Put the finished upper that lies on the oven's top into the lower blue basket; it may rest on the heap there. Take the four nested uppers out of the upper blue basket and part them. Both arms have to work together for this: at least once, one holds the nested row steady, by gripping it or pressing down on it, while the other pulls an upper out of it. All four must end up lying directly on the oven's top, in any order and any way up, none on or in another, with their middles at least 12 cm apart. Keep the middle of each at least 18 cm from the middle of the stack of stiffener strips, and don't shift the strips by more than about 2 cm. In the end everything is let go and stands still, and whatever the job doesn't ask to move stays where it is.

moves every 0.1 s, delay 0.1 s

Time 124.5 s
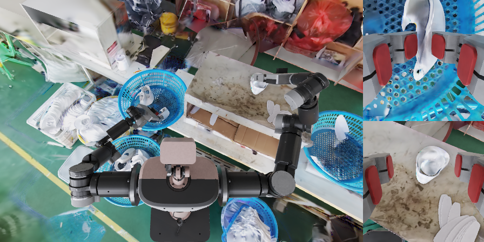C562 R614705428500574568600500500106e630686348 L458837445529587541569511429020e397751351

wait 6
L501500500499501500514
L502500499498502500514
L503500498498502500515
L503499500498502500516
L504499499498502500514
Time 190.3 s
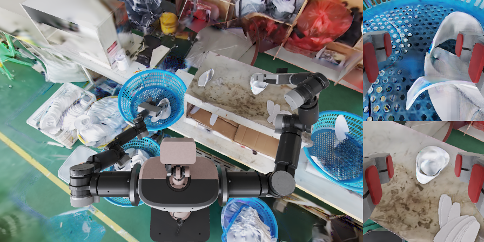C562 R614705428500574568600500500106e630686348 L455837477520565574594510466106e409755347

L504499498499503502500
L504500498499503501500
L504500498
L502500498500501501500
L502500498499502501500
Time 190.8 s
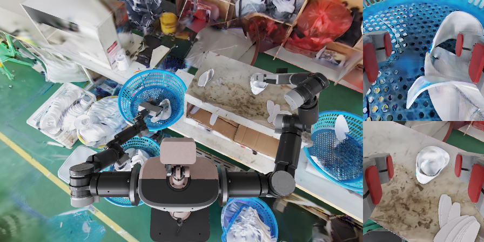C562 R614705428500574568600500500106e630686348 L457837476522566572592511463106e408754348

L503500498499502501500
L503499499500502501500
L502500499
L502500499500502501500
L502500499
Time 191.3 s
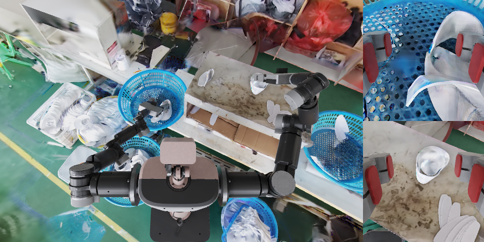C562 R614705428500574568600500500106e630686348 L458837474523567571591511459106e408754349

L502499499
L502500499499501500500
L502500499499502501500
L502499499
L502500499500502500500
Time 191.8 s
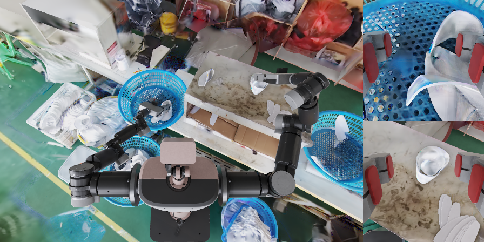C562 R614705428500574568600500500106e630686348 L460837474524568569590512457106e408753350

L501501498
L501500499500501501500
L501500499
L502499500
hold
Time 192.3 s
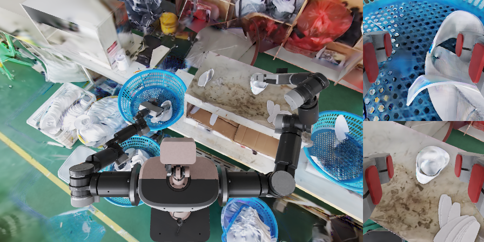C562 R614705428500574568600500500106e630686348 L460837473525568569589512456106e407753350

hold
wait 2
L502500496499504501500
L504501492498507501500
L503500494498505501500
L501501494499504501500
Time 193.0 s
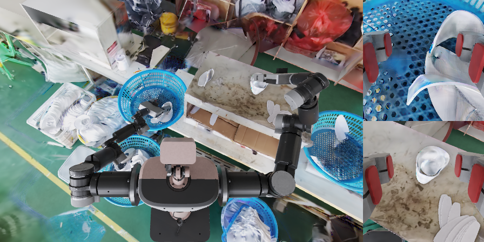C562 R614705428500574568600500500106e630686348 L462837471529570566586512450106e405752351

L502501494499505501500
L501501494499504501500
L502500495499503501500
L501500496499504501500
L500500496499505501500
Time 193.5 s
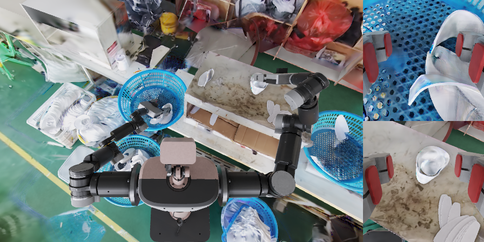C562 R614705428500574568600500500106e630686348 L462837469531571563582513444106e402751352

L498500496499504501500
L499500497499504501500e501500500
L499501497499503501500e503500500
L500499497499502500500
L498500497499503501500
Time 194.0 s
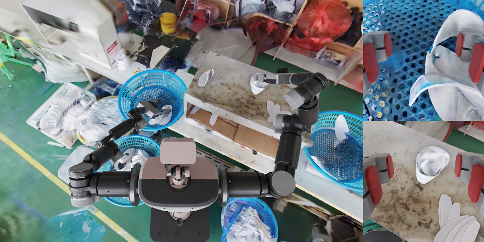C562 R614705428500574568600500500106e630686348 L462837466535573558577513437106e401749353

L498500498499503501500
L498500498
L498500498499502501500
hold
L499499500500502500500
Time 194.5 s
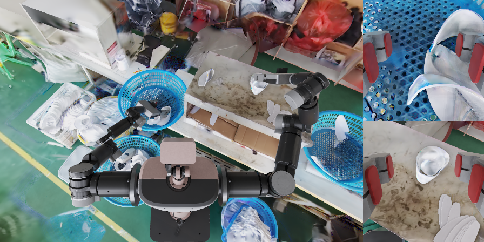C562 R614705428500574568600500500106e630686348 L461837465537575555574513434106e399747354

L499500498500502500500
L499500498499502501500
L499500498
L498500498500502501500e502499500
L498501498499503500500
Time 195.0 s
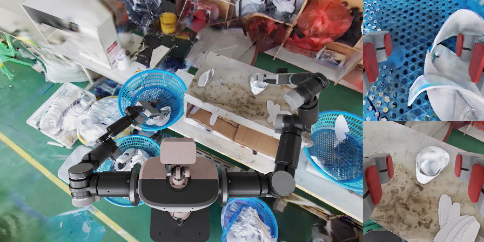C562 R614705428500574568600500500106e630686348 L461837464538576553571513431106e399745355

L499501498
L499498500500501501500
hold
hold
hold
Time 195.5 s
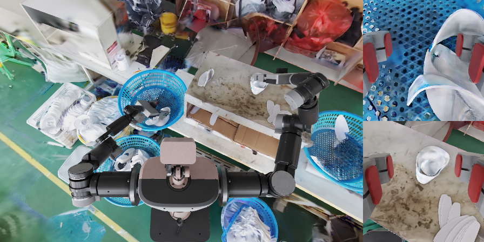C562 R614705428500574568600500500106e630686348 L461838463539577551569512429106e399744355

hold
L499495498
L498489497
L496488497
L497487497
L497487497
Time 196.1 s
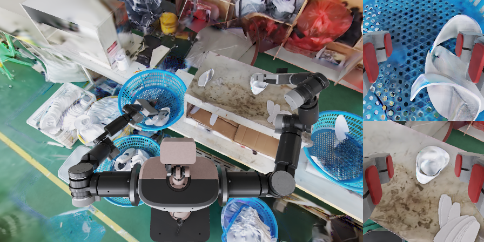C562 R614705428500574568600500500106e630686348 L459833462538577551569513429106e395745355

L499491498
L498492498
L498489497
L497487497
L497487497
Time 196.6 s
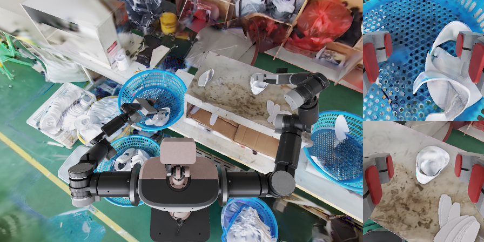C562 R614705428500574568600500500106e630686348 L458828461538577551569513429106e391746354

L497487498
L498492499
L498493496
L497491492500501500500
L496490492
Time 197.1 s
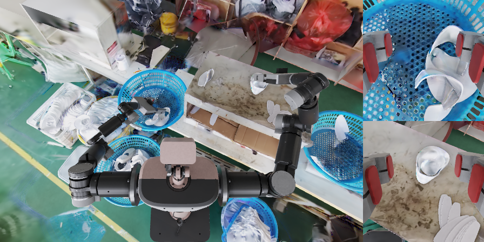C562 R614705428500574568600500500106e630686348 L457822459538577551569513429106e388745354

L496490492500501500500
L496490492
L497494496e500502499
L498499493499501501500e500504497
L498501488499502501500
